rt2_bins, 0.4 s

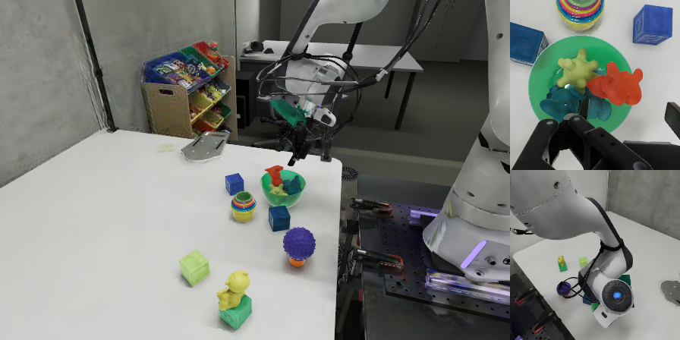R 446 -282 148, 36 14 -92, 64 -76 13, 82. Camera 326 550 640, 21 -81 -54, -97 -26 0

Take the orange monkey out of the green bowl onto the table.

0 128 128 128 128 128 128 15
